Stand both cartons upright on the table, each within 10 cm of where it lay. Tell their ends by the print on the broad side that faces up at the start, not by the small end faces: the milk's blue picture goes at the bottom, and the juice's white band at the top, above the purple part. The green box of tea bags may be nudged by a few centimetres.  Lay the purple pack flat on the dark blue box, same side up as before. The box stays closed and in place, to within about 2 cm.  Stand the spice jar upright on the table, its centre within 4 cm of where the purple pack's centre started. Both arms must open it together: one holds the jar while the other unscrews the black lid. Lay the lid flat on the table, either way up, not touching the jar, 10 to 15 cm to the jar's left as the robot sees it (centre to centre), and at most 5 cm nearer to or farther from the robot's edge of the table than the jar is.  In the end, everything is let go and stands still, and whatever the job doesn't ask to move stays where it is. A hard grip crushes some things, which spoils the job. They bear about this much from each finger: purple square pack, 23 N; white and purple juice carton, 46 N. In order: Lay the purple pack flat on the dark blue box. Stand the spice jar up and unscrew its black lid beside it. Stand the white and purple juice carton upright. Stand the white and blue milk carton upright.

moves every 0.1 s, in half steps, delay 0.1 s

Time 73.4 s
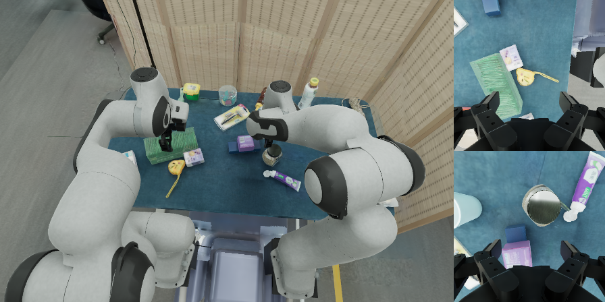C563 R547738387500600499498499400085e566610291 L451700363503600501493501400085e443615244

R533502484502504500500
R518498489
R516500489
R516500491500502500500
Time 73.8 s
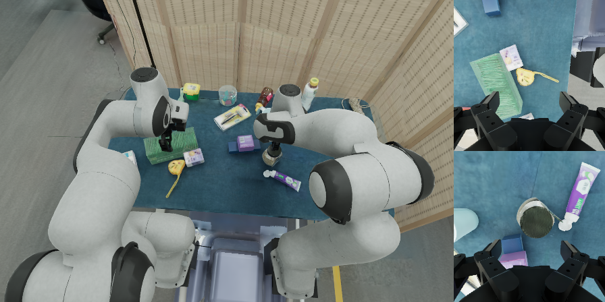C563 R553738384500600500495500400085e567609288 L451700363503600501493501400085e443615244

R520500489
R516498491
R512500491
R514500493500502502500
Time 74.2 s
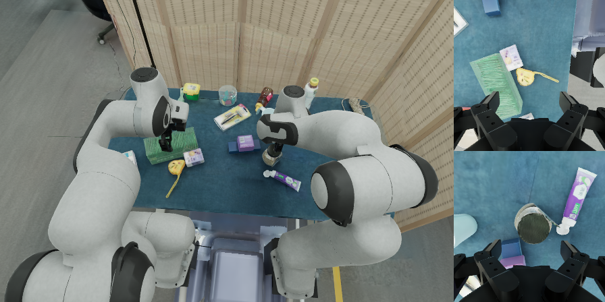C563 R557738383501600500494500400085e568609286 L451700363503600501493501400085e443615244

R514500491
R510498494
R502500494
hold
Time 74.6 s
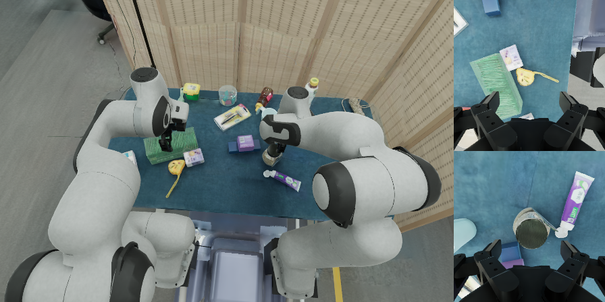C563 R559738382500600499493499400085e569609286 L451700363503600501493501400085e443615244

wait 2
R496520498500502500500
R494540498500504500500
R492558500500506500500
R492560502
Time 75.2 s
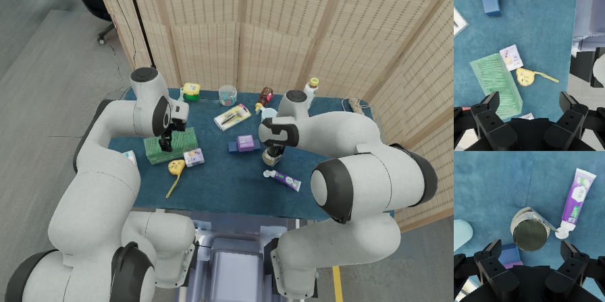C563 R559744381500600499491499400085e568610288 L451700363503600501493501400085e443615244

R494548502500504500500
R496542502
R498530502
R498524502
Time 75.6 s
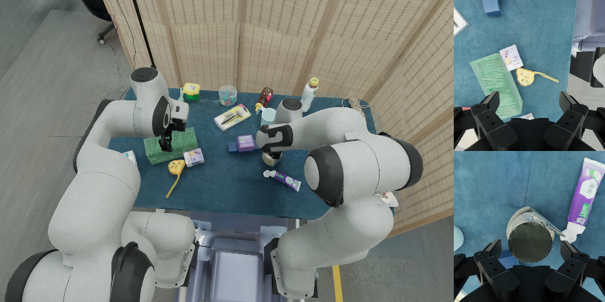C563 R558754381500600499489499401085e567612296 L451700363503600501493501400085e443615244

R498510502500500500460
R498502502500500500460
R498500500500500500460
R500500500500500500460
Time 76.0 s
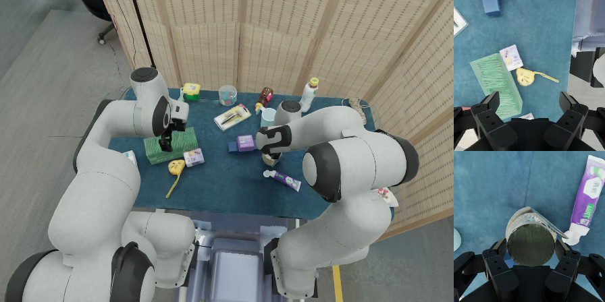C563 R558756382500600499489499401066e567613299 L451700363503600501493501400085e443615244

R500500498500500500460
R500502498500500500460
R500502498500500500460
hold
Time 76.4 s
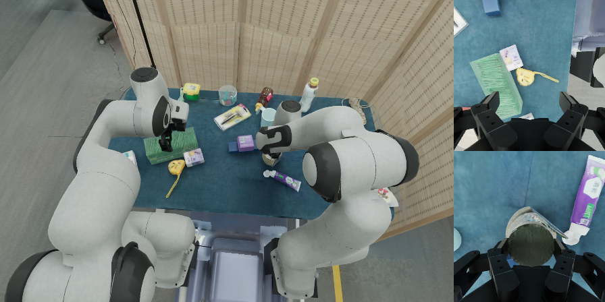C563 R558756382500600500489500401061e567613298 L451700363503600501493501400085e443615244

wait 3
R500482498
R500462500
R500442502
R500432508
R500440504
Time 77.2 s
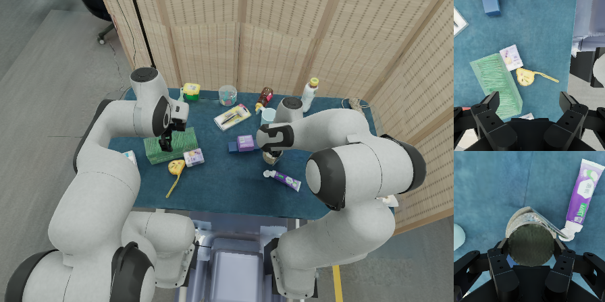C563 R557749381500600499489499401061e567611293 L451700363503600501493501400085e443615244

R500446504
R500464506
R500480506
R502494504
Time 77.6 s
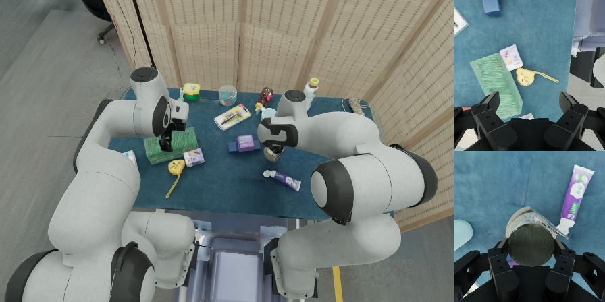C563 R557742381500600499489499401061e568609287 L451700363503600501493501400085e443615244

R500494506
R500490508
R500492504
R502496500
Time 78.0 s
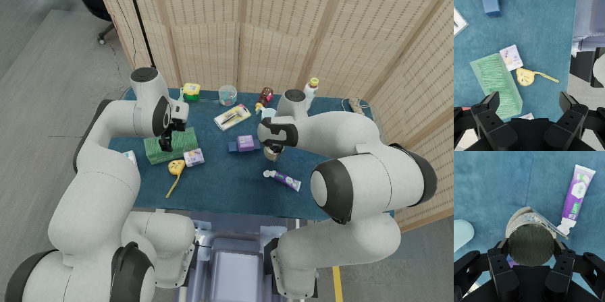C563 R557741381500600500489500401061e568609287 L451700363503600501493501400085e443615244

hold
hold
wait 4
R482498491500508500490 L518514499502498492500
R465498482500518500490 L538528500501496482500
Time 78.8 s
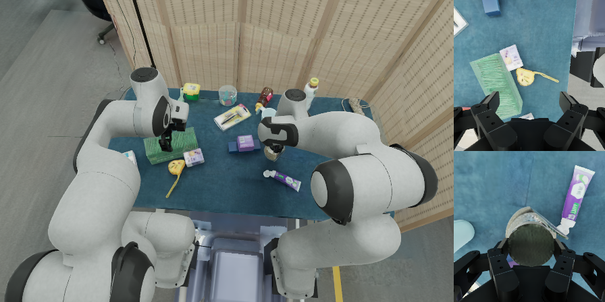C563 R557741381500600499488499401061e568609286 L451700363503600501493501400085e443615244

R449498470500522500490 L554544499501494474500
R446498469500524500490 L556546499503494474500
R461500478500520500490 L546536502503496480500
R459500480500520500490 L546536500503496480500
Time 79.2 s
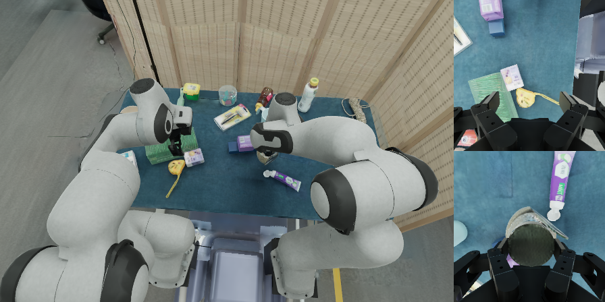C563 R548740376500600499472499404061e567609283 L461708363520598503498503400085e440614246

R453500476500524500490 L552538502501494474500
R449500472500522500490 L552542502501496474500
R453506474502522500490 L552542504503496476500
R463516478502524500490 L556538503503494474500
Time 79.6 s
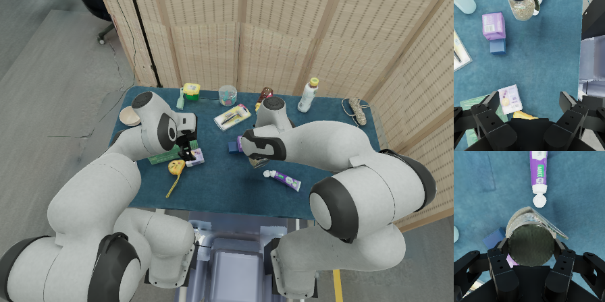C563 R538740371500600499457499410061e565608281 L472716362536593504502504400085e436613249

R465518480500520500490 L552540502503494476500
R469526483500516500490 L550544502503494476500
R478532493500514502490 L554540503503494474500
R484536495500512502490 L552540502503496476500
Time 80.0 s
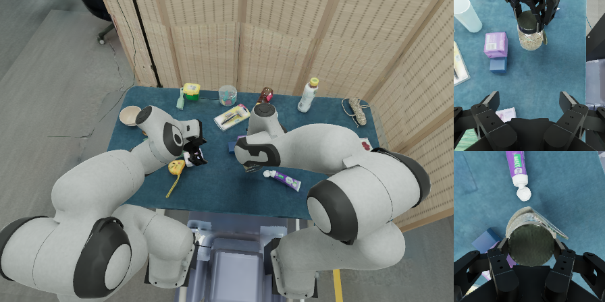C563 R532744367500600499445500417061e564609282 L483724362552585508508504400085e432611258

R488536495500508500490 L550542504503494476500
R490532498 L554542505503494474500
R496532498502504500490 L550542504503494476500e526488581
R500530500 L546546506503494478500e546490584
